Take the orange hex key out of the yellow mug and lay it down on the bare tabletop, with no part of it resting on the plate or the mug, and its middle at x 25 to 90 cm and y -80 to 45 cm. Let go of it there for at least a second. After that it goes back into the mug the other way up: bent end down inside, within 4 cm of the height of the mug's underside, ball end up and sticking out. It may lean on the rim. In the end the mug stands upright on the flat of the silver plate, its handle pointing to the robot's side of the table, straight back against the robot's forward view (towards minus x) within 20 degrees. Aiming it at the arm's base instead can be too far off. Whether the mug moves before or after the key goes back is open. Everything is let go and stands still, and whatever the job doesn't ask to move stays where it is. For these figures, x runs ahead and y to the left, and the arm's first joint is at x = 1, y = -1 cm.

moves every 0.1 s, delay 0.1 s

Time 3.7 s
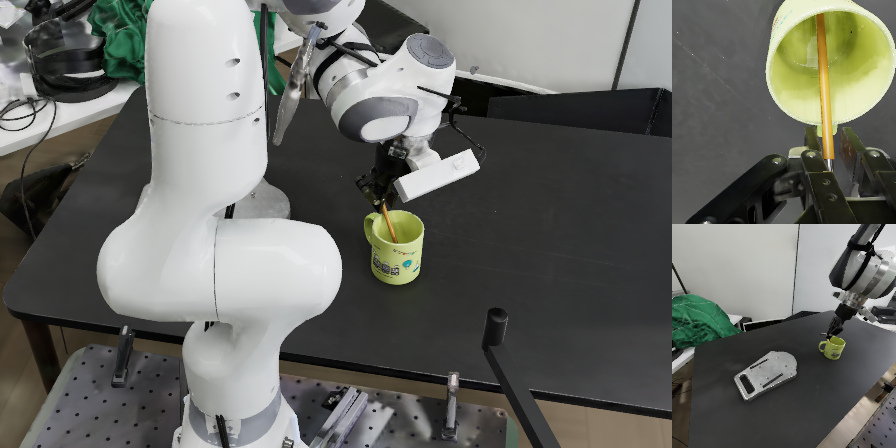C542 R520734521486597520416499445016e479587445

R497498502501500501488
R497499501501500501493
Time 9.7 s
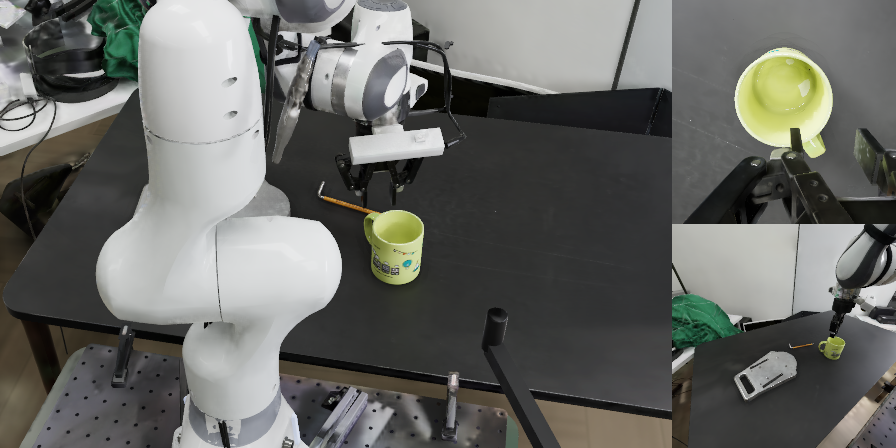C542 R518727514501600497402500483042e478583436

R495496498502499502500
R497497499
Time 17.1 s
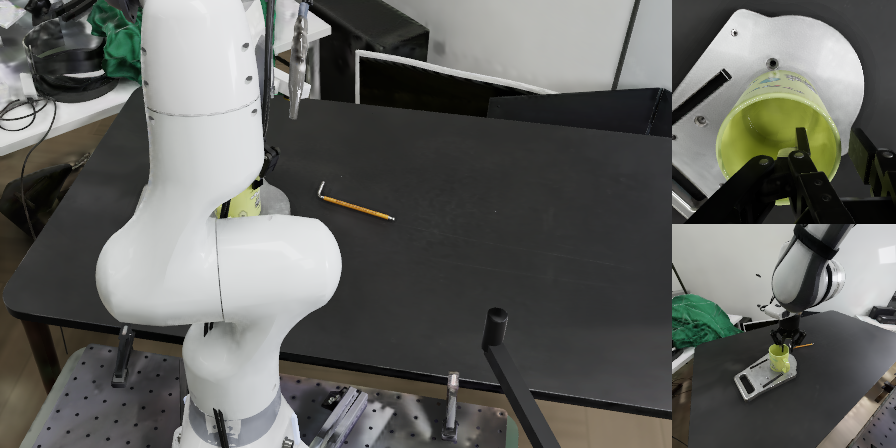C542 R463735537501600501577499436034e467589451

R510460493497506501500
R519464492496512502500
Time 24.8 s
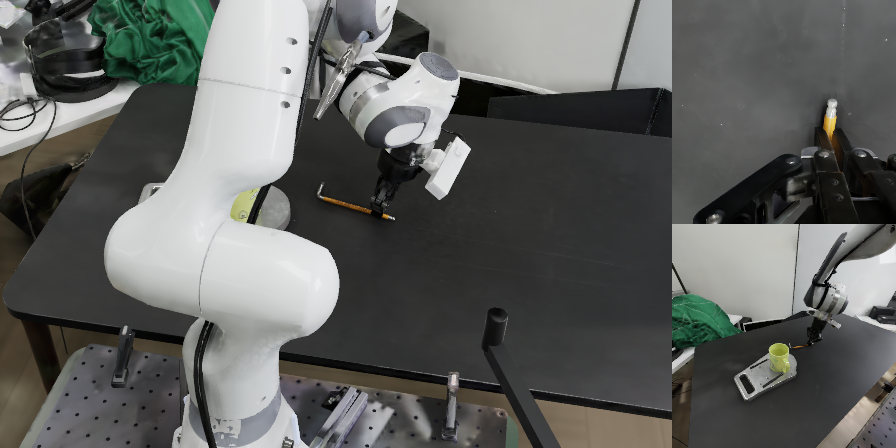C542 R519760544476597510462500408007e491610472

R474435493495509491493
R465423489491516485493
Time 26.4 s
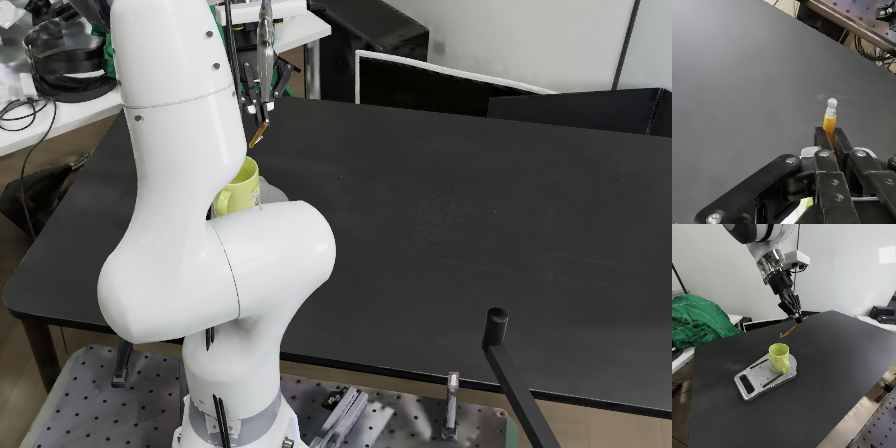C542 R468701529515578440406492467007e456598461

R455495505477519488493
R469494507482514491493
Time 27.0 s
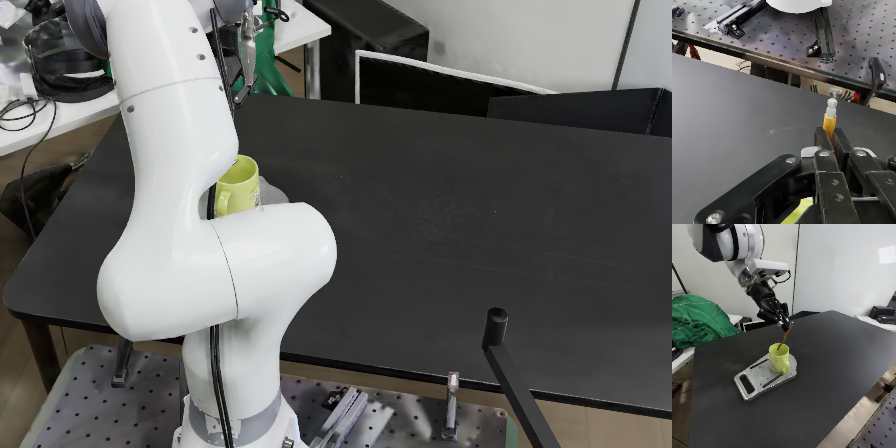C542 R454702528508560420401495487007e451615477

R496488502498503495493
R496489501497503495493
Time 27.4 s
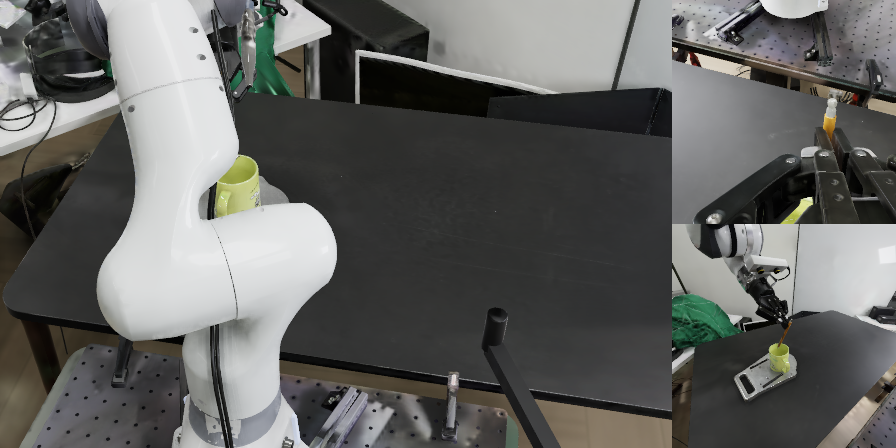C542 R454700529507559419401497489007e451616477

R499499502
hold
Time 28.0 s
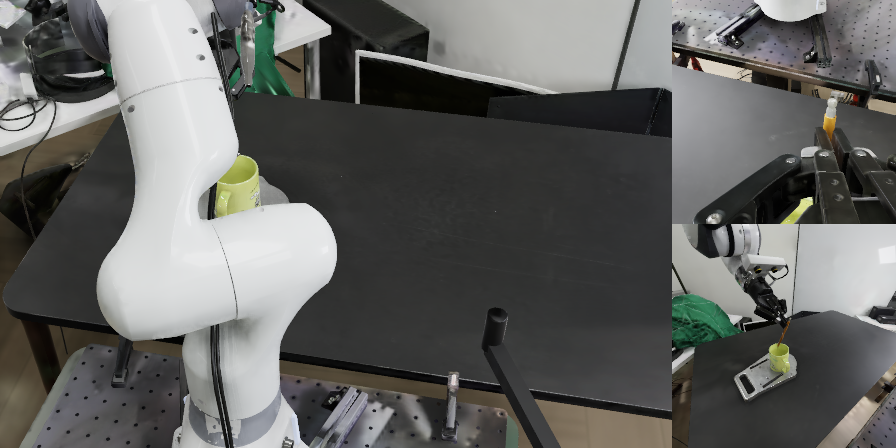C542 R453699529508558419401498490007e451618478

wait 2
R500506499
R500512500
R501527502
R501541503
R502553506
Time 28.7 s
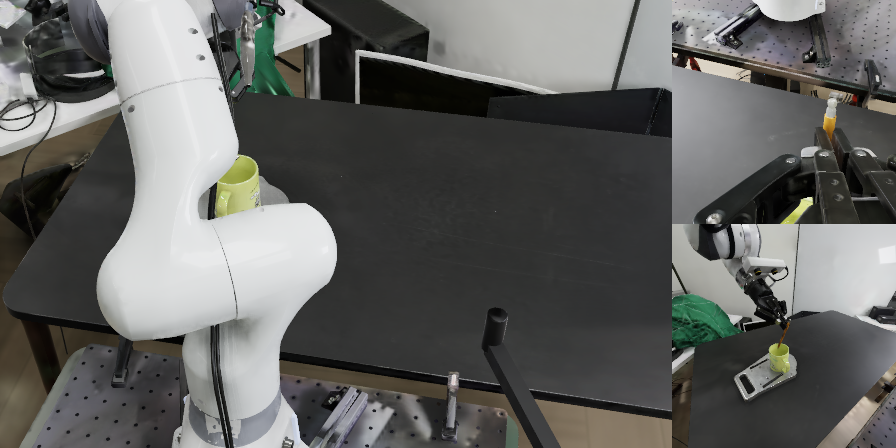C542 R453700529507558419401498490007e451618478

R502559506
R502555507
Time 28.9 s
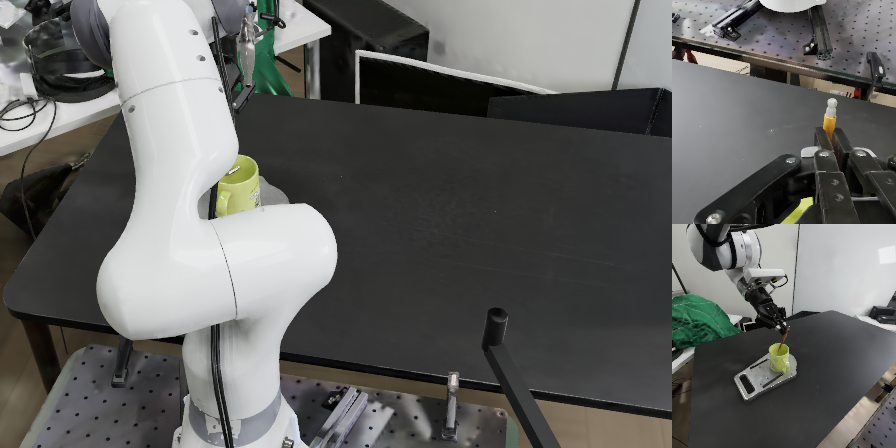C542 R453708530507557418401498490007e450622480

R502548507
R501536508
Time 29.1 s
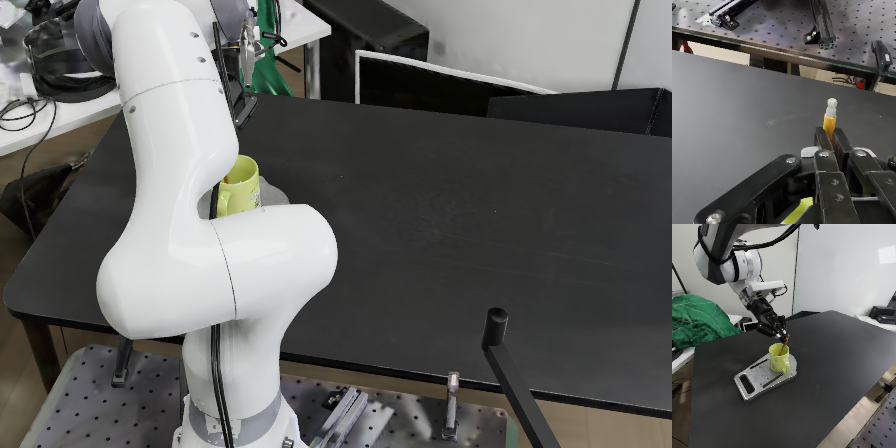C542 R453716530507556418401498490007e450625482

R501527509
R500517508
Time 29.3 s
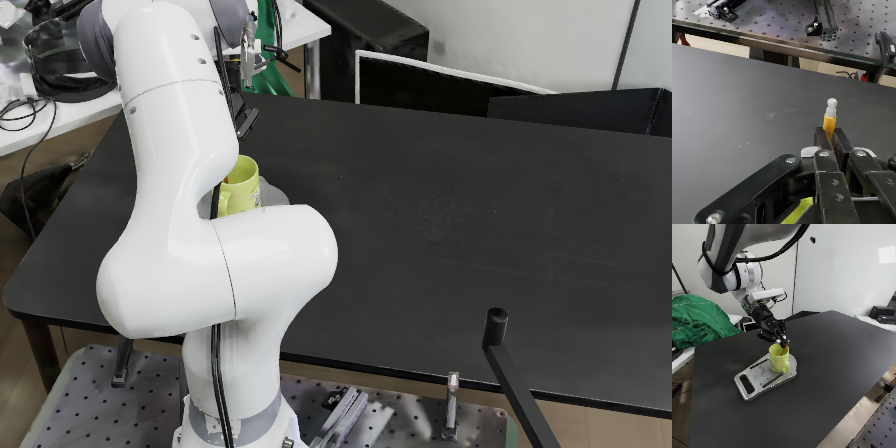C542 R453721530507556417401498490007e450628484

R500511508
R500507507
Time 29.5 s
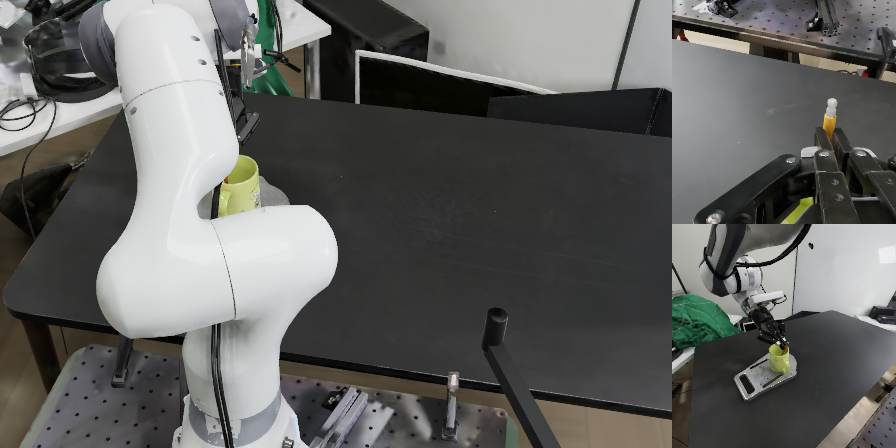C542 R453723530507556417401498490007e450629484

R500506506
R501506505
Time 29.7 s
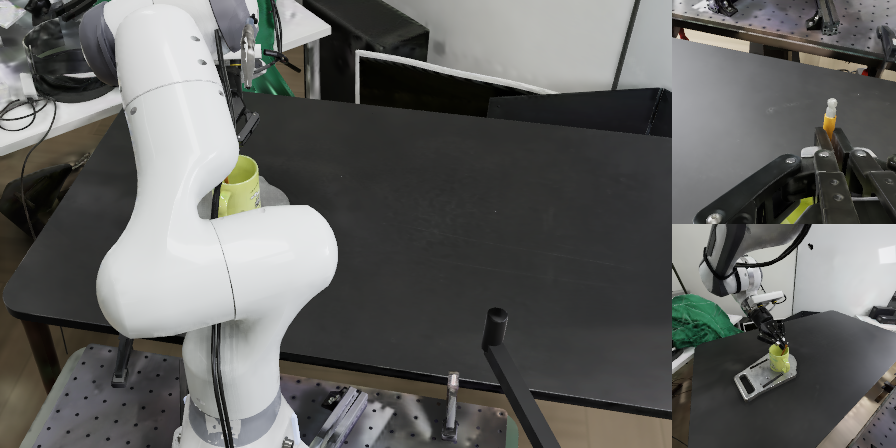C542 R453723530507556418401498490007e450630484

R501507505
R501506504
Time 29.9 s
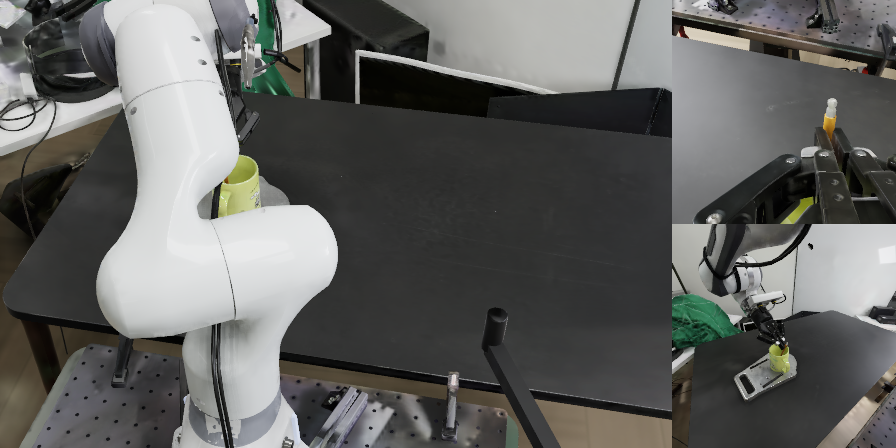C542 R453723531507557418401498490007e450630484

R501504502
R501503501
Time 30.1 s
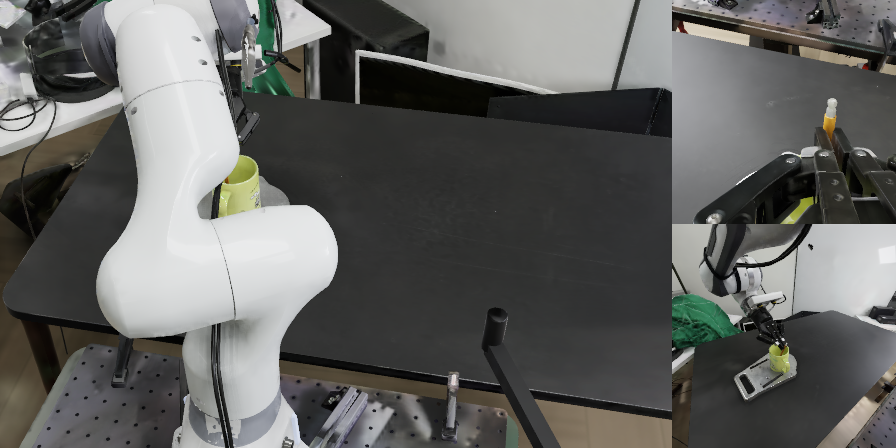C542 R453724531507558419401498490007e450630484

hold
hold
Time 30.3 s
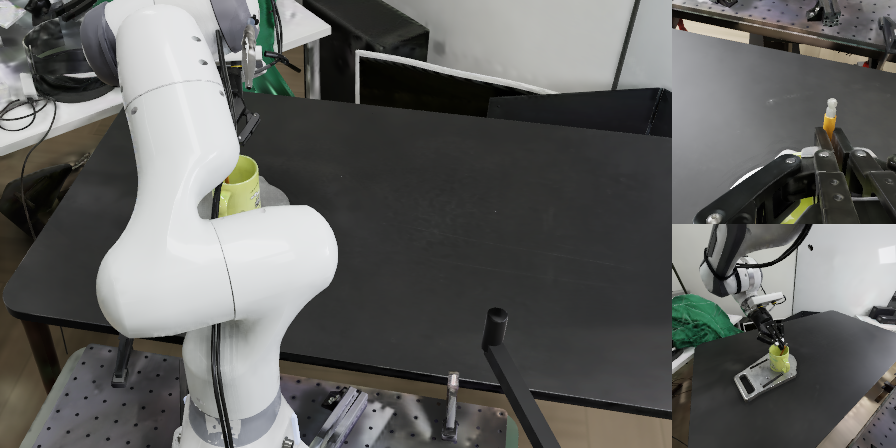C542 R453725532507558419401498490007e450630484

hold
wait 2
R501500499499500499532
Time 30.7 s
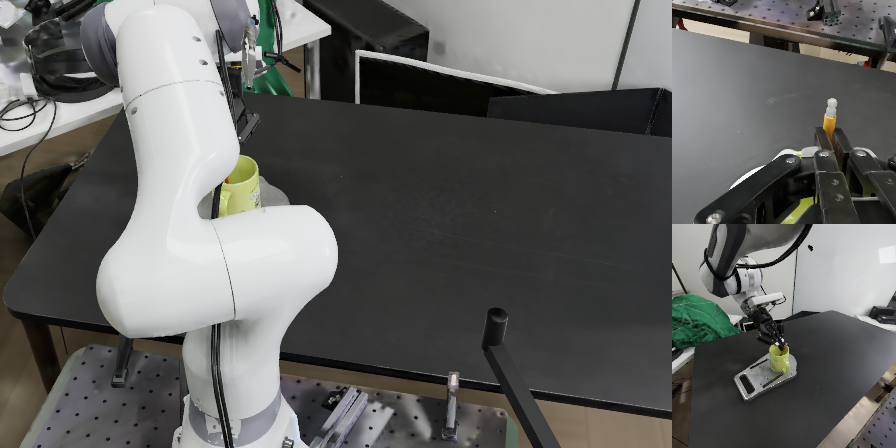C542 R453725532507558419401498490007e450630484

R501501499500500499532
R501501499500500499532
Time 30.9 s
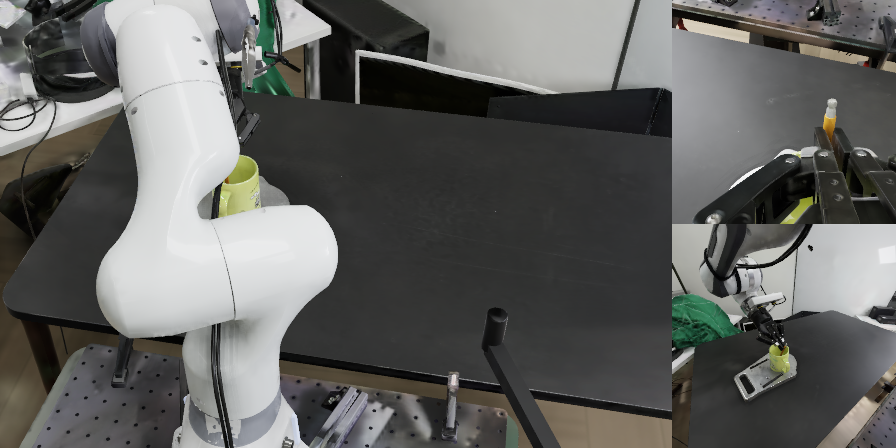C542 R453725532507558419401498490012e450630484

R501501499500500499523
R500495503502500500514
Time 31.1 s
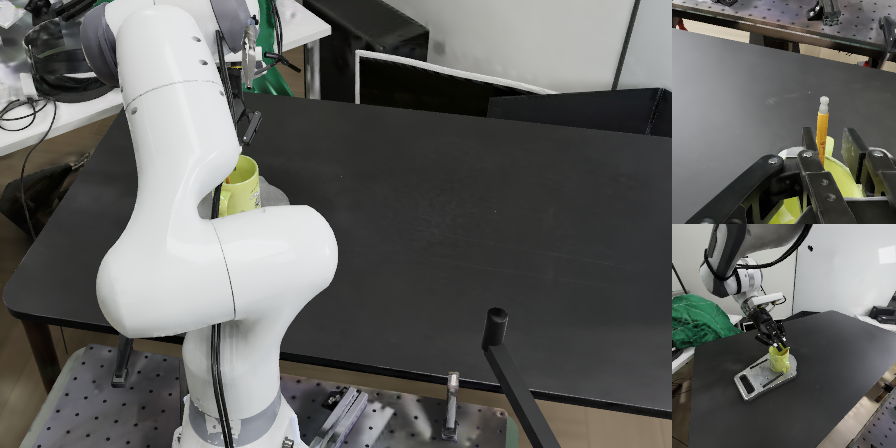C542 R453725532507558419401498490029e450630484

R500489507505500500506
R499474518512500501500
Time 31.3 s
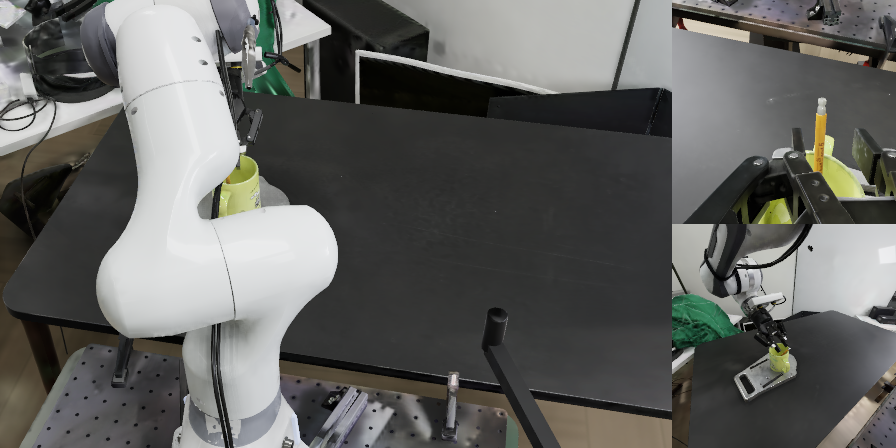C542 R453725532507559419401498490039e450630484

R498459526518500501500
R497446531523500502500
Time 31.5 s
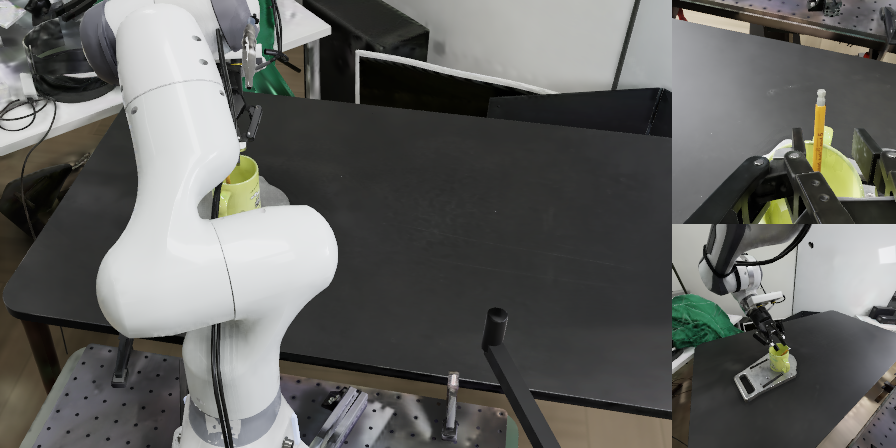C542 R453724536507563423401498489039e451628484

R497440530525501502500
R498449519520501502500
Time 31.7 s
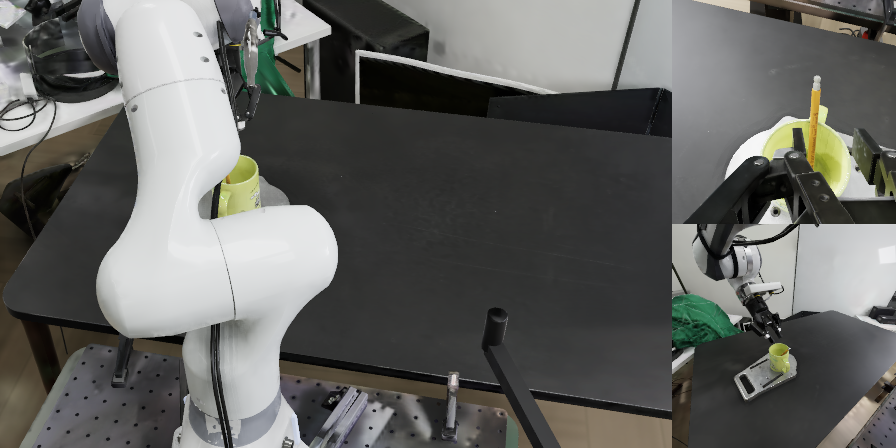C542 R452717543506572431401498489039e451623481

R499462508514501501500
R500481498508501500500
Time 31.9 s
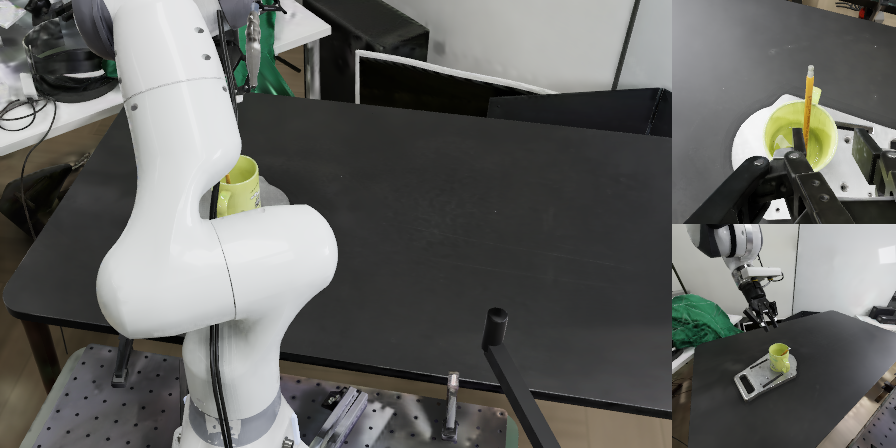C542 R452708548505579440401497489039e452616477

R502495493503500499500
R502502490
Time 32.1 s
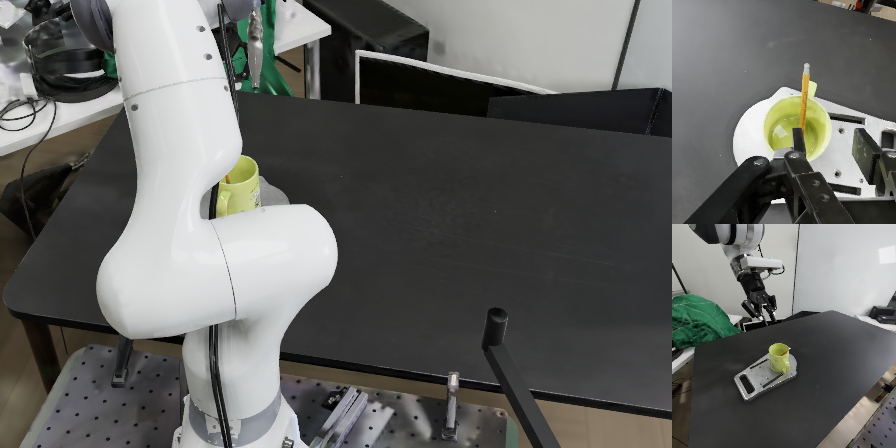C542 R451705549504582443401497489039e453613475

R503503491
R503501492
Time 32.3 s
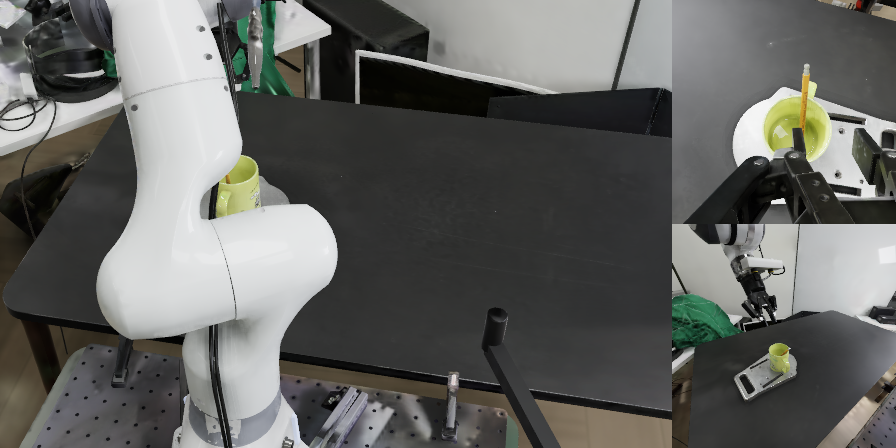C542 R451705549504582443401497489039e453612475

R503499493
R502497494
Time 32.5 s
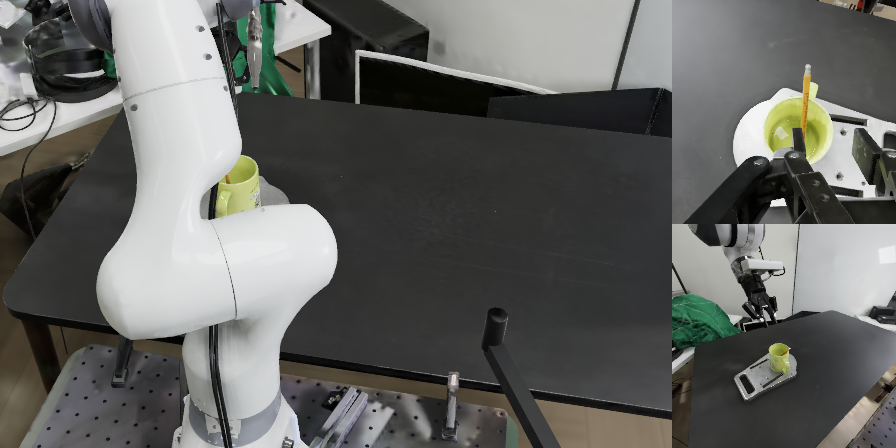C542 R452706548504582443401497489039e453612475

R501496495
R500496497
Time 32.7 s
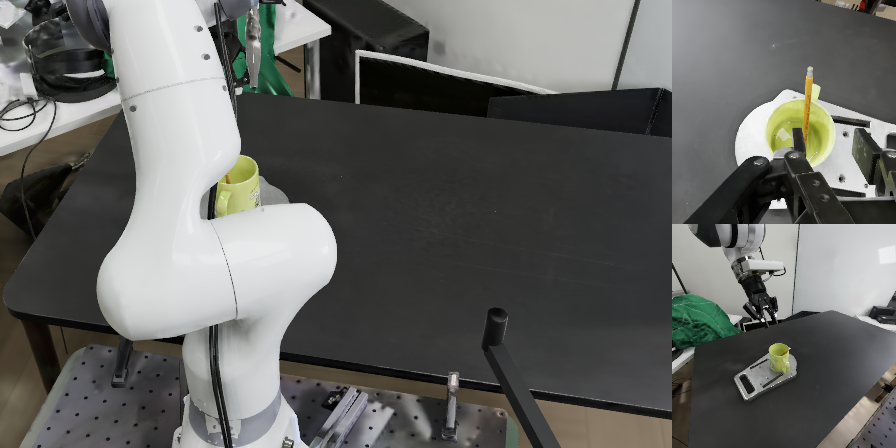C542 R452706547505582443401498489039e452611474

R500498498
hold
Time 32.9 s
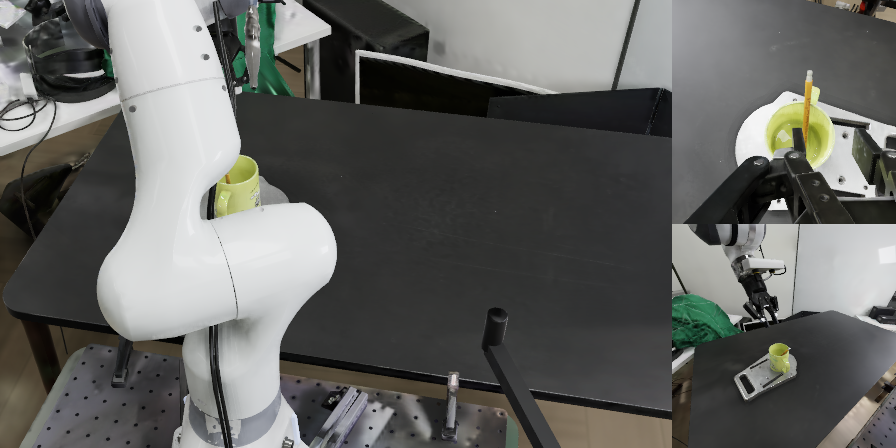C542 R452705547505582443401498489039e452610473

hold
hold
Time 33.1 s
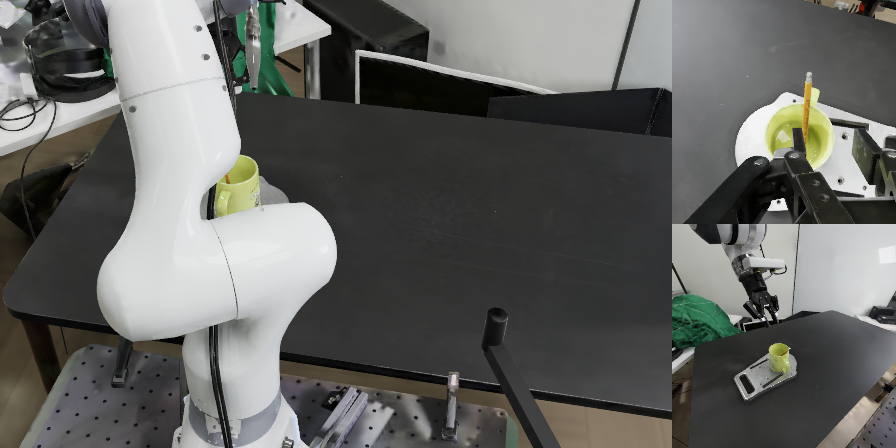C542 R452705546505582443401498489039e452610473

hold
R500500502
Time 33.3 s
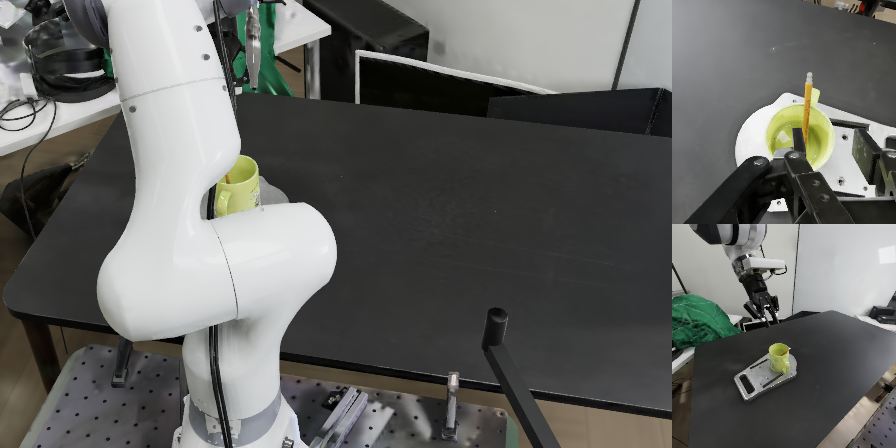C542 R452705546505582443401498489039e452610473

R500500502
R500500502
R500500502
R500500502
R500500502
R500500502
R500500502
R500500502
R500500502
R500500502
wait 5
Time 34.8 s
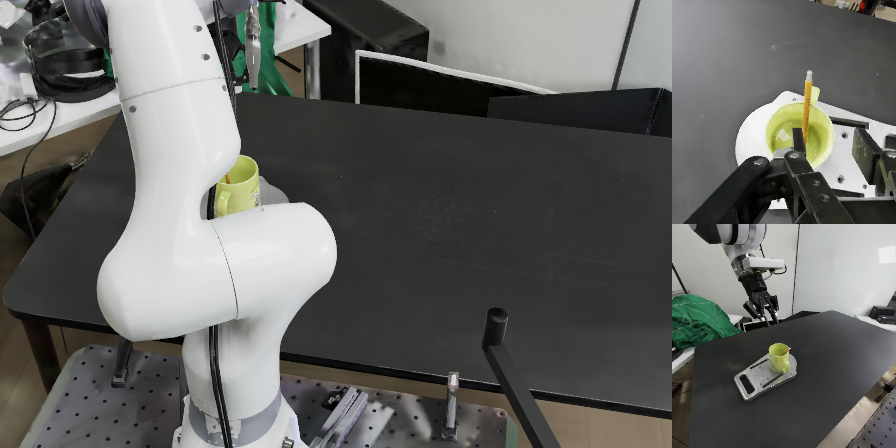C542 R452705547505582444401498489039e452610473

hold
hold
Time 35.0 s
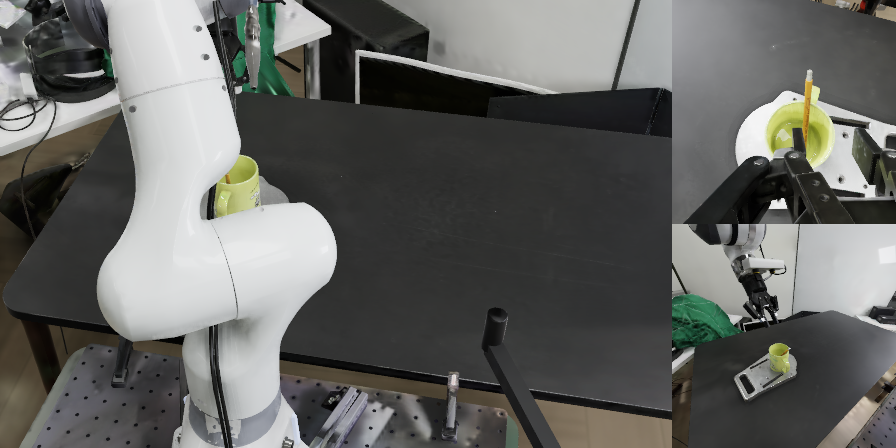C542 R452705547505582443401498489039e452610473

hold
hold
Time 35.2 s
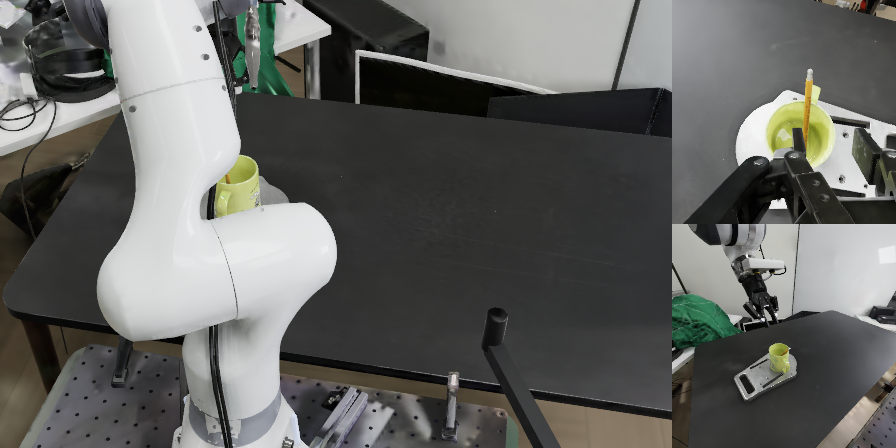C542 R452705547505582443401498489039e452610473

hold
hold
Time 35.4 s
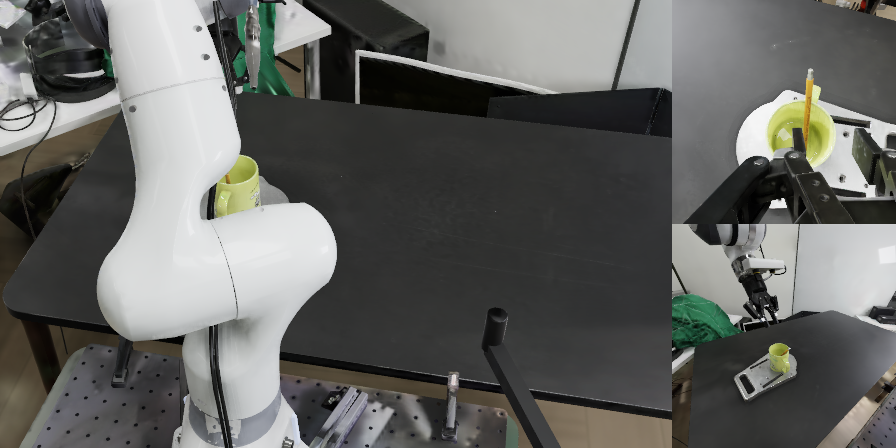C542 R452705547505582444401498489039e452611473

hold
R499499498
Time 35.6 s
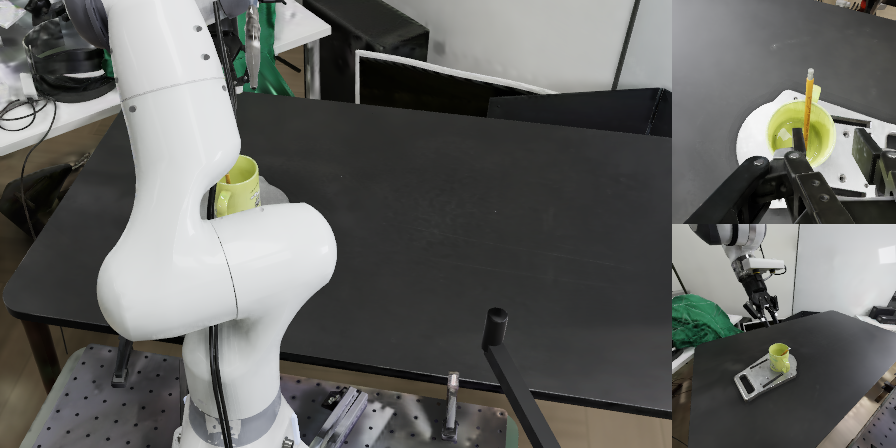C542 R452705547505582444401498489039e452611473

R499499498
hold
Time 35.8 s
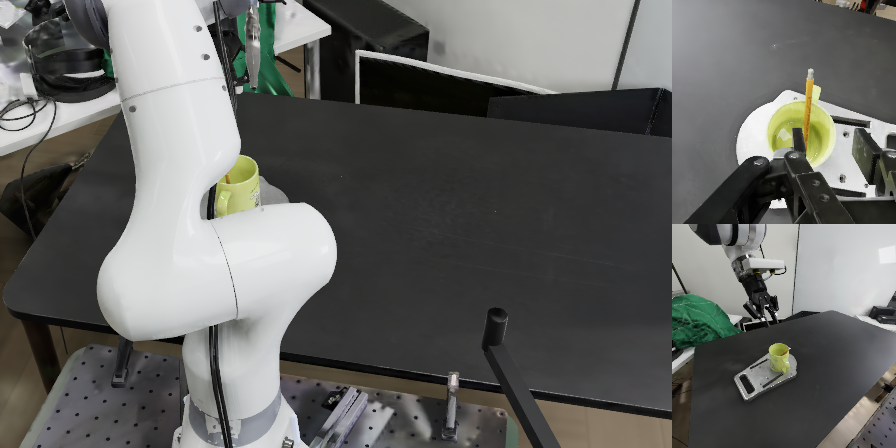C542 R452705547505582443401498489039e452611473

hold
hold
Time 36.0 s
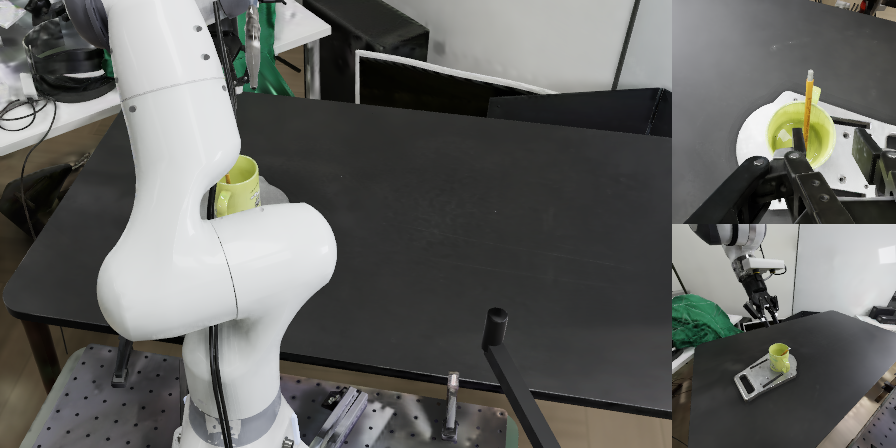C542 R452705547505582443401498489039e452611473

hold
hold
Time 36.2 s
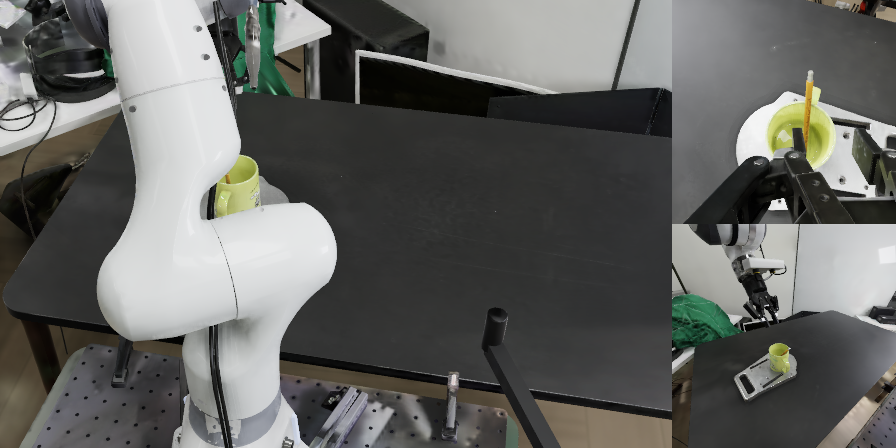C542 R452705547505582443401498489039e452611473

done
